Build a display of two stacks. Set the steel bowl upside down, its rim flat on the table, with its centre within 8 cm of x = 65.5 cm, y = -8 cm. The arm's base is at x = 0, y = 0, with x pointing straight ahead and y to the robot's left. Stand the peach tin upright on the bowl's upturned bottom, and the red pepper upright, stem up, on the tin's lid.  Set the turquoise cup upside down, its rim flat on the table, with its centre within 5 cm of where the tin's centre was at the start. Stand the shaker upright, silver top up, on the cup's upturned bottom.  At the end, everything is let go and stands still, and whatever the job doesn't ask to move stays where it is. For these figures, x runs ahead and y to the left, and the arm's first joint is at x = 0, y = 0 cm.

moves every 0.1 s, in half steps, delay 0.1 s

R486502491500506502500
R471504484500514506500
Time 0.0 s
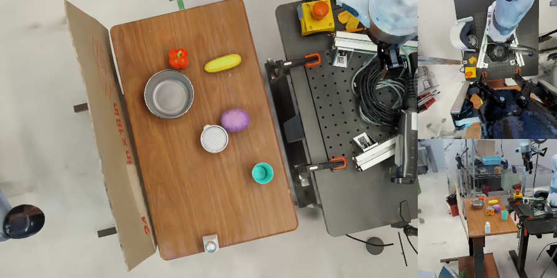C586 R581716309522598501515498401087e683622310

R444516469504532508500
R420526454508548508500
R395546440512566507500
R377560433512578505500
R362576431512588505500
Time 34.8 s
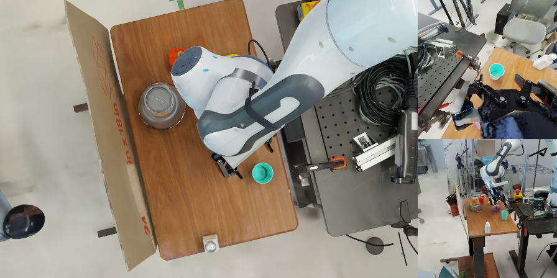C586 R530768252544573448425498434087e583634303

R502492500
hold
R502502504
R500502504
R500504504
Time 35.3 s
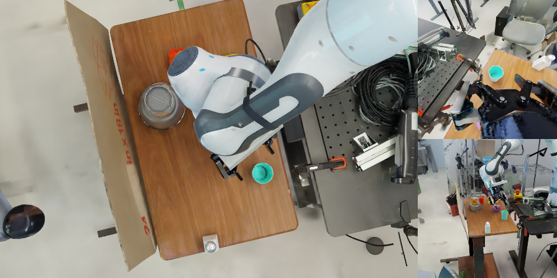C586 R530767252545572447424500435087e583634303

R500502504
R500502504
hold
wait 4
R498508498502500502488
R494516498502502504488
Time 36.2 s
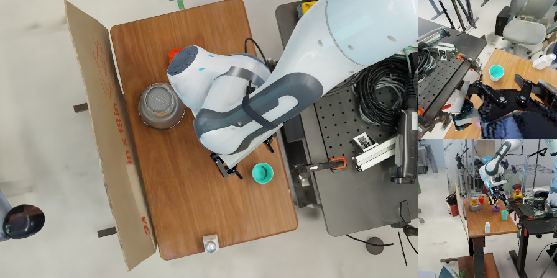C586 R530767252545572448424500434086e583634303

R499534490502502504491
R503552484
R507566476
R514574471
R516570469500502506500
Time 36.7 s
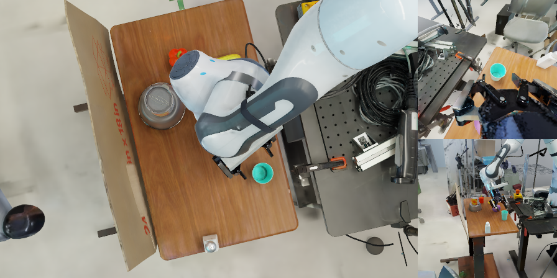C586 R531773252546573449424502435075e580636303

R514560469498504506500
R513542473498502506500
R515526479496500504500
R509514484496500506500
R503506488498500508500
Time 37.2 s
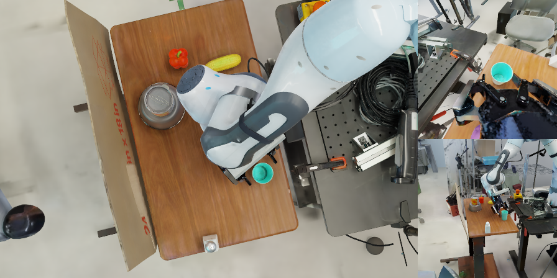C586 R535782248547572449425503434075e577641301

R499502490498502508500
R499502490498502508500
R499502490498502508500
R499502490498502508500
R502502492498502506500
R504500496
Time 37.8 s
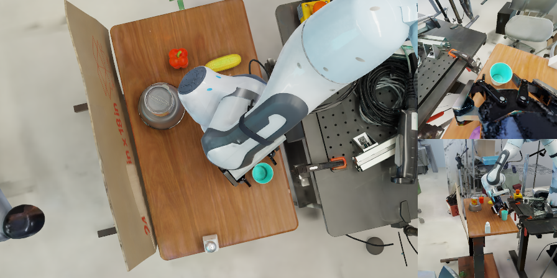C586 R534783247546572448425501434075e576641301

R504498500
R502494502
R502492502
R500492502
R500494502
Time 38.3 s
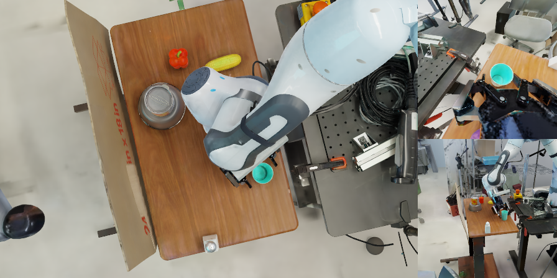C586 R535783247545573448424500435075e577641301

hold
hold
hold
hold
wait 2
R500500500500500500460
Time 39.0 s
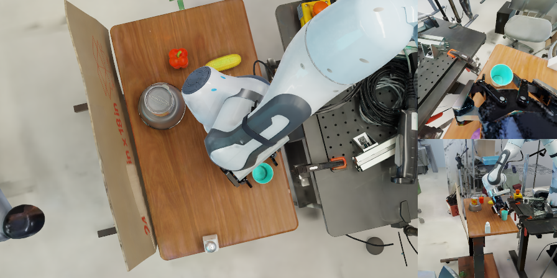C586 R535782247545573448424500435075e577640301

R500500500500500500460
R500500500500500500460
R500500500500500500460
R500500500500500500460
R500498500500500500460
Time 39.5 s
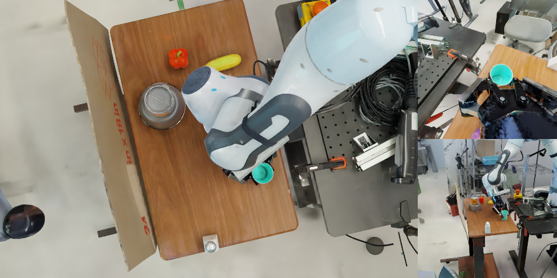C586 R535782247545573448424500435045e577640301

R502494500500498498460
R504490500500496496460
R486486503510498505490
R468480506521500513490
R456478506539502522490
R456478504555504529490
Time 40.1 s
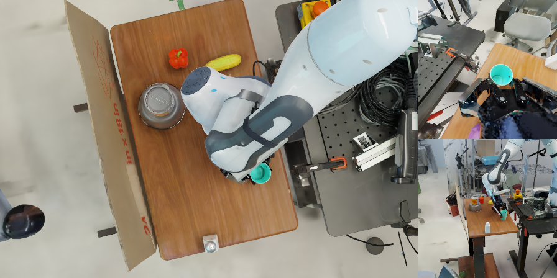C586 R532781247542576450424499435045e579639299

R464480498568508536490
R472484497578510542490
R478488497582510548490
R480492499581512550490
R482498505581514552490
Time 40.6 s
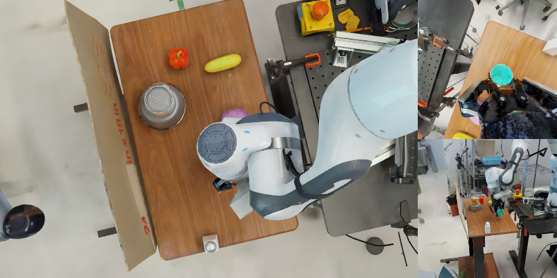C586 R524779247518598489420508440045e589632284

R481502511579514554490
R477508517579514556490
R471514518579514558490
R467526518571512554490
R457530514565508550490
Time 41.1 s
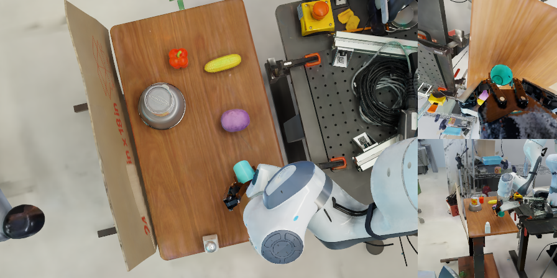C586 R524779248488592537413508452045e603633262

R453532510552504539490
R452530507540502532490
R456524508527500521490
R462518508519500515490
R468510502511500511490
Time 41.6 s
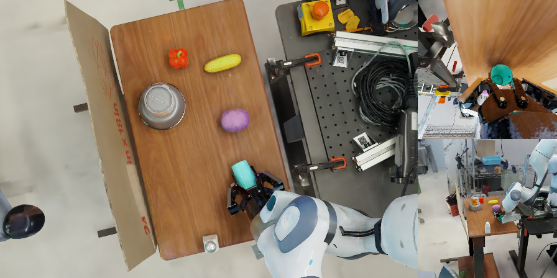C586 R522784249474577558410502456045e608644246

R472506497508500508490
R478502495506498508490
R480502495506498506490
R482504497508498506490
R482504497508496504490
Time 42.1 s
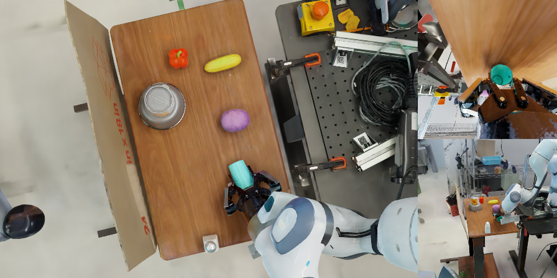C586 R520785249473577558410501457045e608646244

R482504497508496504490
R482504497508496504490
R486504499506498504490
R490504499506500504490
R496502500
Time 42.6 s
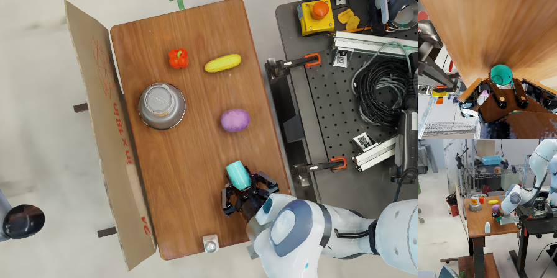C586 R518785249471575560410500456045e608647244

hold
hold
hold
hold
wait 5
R502502500498500498535
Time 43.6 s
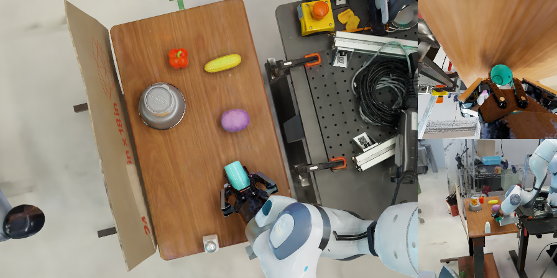C586 R518785249470573561410500456045e608648243

R502500500498500498535
R502500500498500498535
R502500500498500498527
R500498496492500498518
R498500492484500495509
